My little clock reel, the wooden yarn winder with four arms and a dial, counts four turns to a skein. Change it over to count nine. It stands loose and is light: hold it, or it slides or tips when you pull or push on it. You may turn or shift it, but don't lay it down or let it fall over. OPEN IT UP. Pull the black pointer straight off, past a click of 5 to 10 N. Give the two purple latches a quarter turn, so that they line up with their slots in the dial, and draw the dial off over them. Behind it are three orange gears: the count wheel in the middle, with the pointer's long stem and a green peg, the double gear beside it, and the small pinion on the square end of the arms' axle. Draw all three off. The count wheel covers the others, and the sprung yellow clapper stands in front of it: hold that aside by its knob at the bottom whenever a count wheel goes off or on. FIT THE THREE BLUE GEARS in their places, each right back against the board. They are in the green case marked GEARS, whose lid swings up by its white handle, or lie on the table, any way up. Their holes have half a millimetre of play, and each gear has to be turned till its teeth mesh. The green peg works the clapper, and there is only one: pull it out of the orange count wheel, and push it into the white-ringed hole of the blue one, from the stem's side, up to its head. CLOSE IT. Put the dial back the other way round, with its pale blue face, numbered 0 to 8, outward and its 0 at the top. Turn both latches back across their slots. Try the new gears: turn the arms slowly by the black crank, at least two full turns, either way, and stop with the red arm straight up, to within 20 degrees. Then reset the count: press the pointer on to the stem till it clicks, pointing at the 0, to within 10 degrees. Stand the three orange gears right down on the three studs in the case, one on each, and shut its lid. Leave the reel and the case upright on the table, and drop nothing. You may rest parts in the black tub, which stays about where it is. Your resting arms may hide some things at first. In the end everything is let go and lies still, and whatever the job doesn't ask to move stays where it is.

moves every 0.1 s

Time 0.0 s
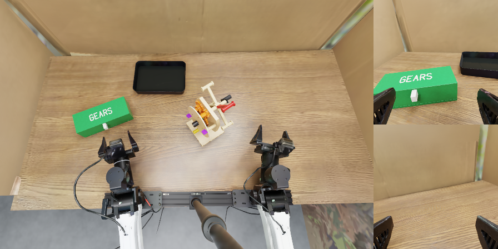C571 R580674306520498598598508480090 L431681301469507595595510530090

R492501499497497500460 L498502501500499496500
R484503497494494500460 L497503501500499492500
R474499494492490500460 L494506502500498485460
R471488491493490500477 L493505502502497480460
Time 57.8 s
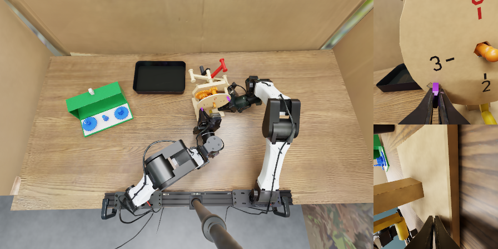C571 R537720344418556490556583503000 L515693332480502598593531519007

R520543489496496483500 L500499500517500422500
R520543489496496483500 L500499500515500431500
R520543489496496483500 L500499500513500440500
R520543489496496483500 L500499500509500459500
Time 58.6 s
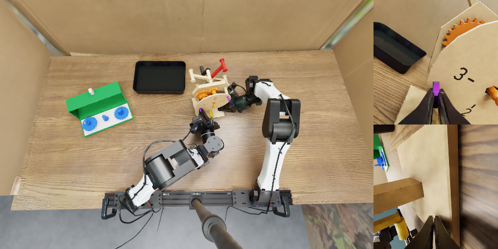C571 R537720344418556490556583503000 L516693332480502598583448518007

R520543489496496483500 L500499500502500494500
R520543489496496483500 L500500500502500495500
R520543489496496483500 L500500500501500495500
R520543489496496483500 L500500500500500499523
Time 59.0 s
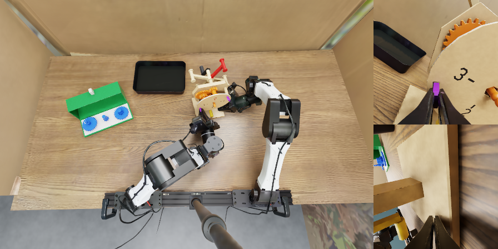C571 R537720344418556490556583503000 L516693332480502598583447518007

R520543489496496483500 L500499500500500504523
R520543489496496483500 L499501500498500508513
R520543489496496483500 L499503500497500511500
R520543489496496483500 L500505493497500511500
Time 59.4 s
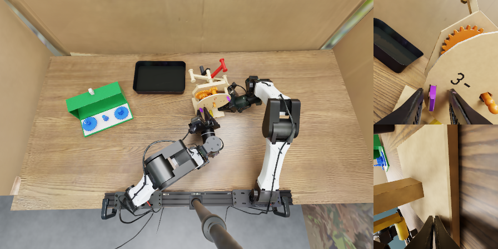C571 R537720344418556490556583503000 L516691333481500598579441515029

R520543489496496483500 L502505485497500511500
R520543489496496483500 L502505478496501513500
R520543489496496483500 L502507473495502516500
R520543489496496483500 L497507475494505520500
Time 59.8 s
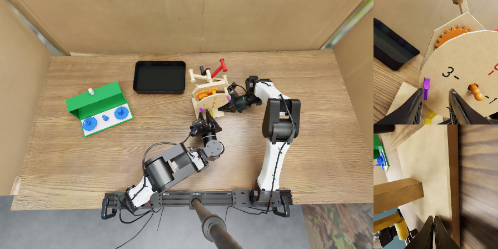C571 R537720344418556490556583503000 L518690328485500599580441512029

R520543489496496483500 L493507480493508524500
R520543489496496483500 L491507485492511528500
R520543489496496483500 L494507488492515530500
R520543489496496483500 L495507491492518530500
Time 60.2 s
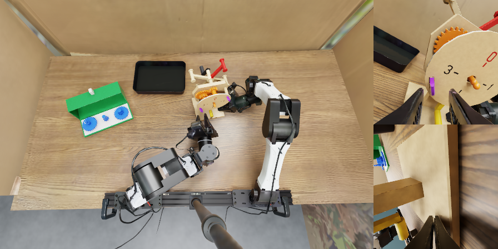C571 R537720344418556490556583503000 L516688324495503600589455505029

R520543489496496483500 L495508494492519530500
R520543489496496483500 L493508497493519529500
R520543489496496483500 L494509497493520529500
R520543489496496483500 L494511496493522529500
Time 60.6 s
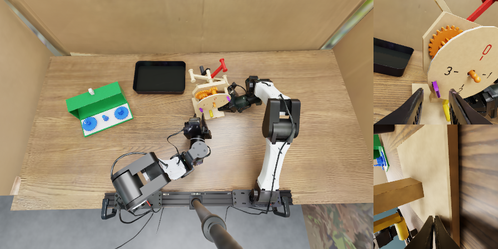C571 R537720344418556490556583503000 L513686324512510599595471491029

R520543489496496483500 L495511496493523528500
R520543489496496483500 L496512496494524527500
R520543489496496483500 L497513495494525526500
R520543489496496483500 L497514495494526525500
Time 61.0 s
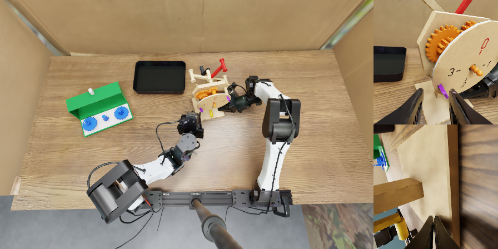C571 R537720344418556490556583503000 L510685326529519594595486474029

R520543489496496483500 L497514494495527524500
R520543489496496483500 L498513494496529522500
R520543489496496483500 L499514493496530521500
R520543489496496483500 L500513494496531518500
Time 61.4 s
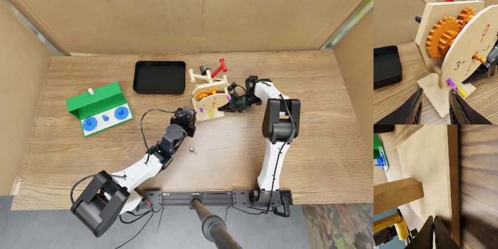C571 R537720344418556490556583503000 L505686327545531584589496454029

R520543489496496483500 L502508495498532515500
R520543489496496483500 L505500497500534511500
R520543489496496483500 L506496497502535509500
R520543489496496483500 L507495496503535506500
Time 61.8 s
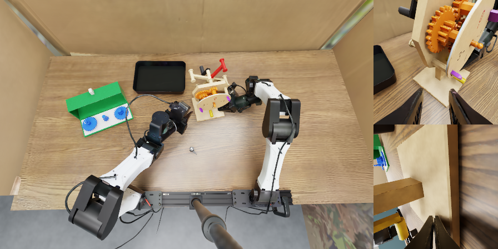C571 R537720344418556490556583503000 L502686329560538570577497436029

R520543489496496483500 L507497496504535503500
R520543489496496483500 L507502497504535501500
R520543489496496483500 L506508496503534500500
R520543489496496483500 L507508496504533497500
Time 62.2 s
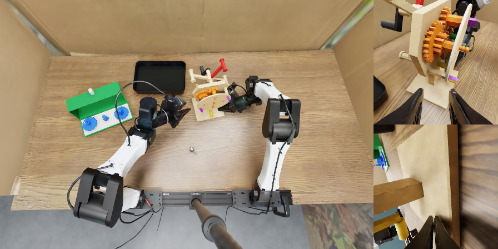C571 R537720344418556490556583503000 L501682332580534549553496416029

R520543489496496483500 L508505496506532494500
R520543489496496483500 L510506496506529493500
R520543489496496483500 L511507495506526492500
R520543489496496483500 L510508494505519495500
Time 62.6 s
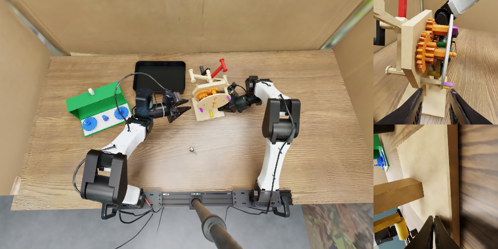C571 R537720344418556490556583503000 L503681333592525529531495405029

R520543489496496483500 L509510495504513497500
R520543489496496483500 L510510497503509499500
R520543489496496483500 L510513499502507500500
R520543489496496483500 L511514500502506501500
